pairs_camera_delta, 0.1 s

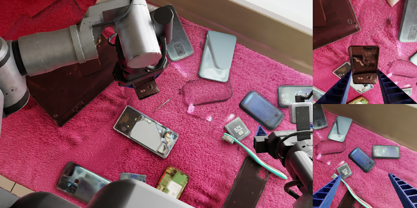R 290 50 1012, -5 -42 91, 100 -8 2, 103. L -32 -57 1078, 0 23 97, 92 -38 9, 54. Camera 1121, 0 -23 -97

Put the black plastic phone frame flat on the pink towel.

R: position x=+0 y=+0 z=+0 grip=+1 | L: position x=+58 y=+28 z=-5 rotation rx=+0.1 ry=-0.2 rz=+1.0 grip=-18
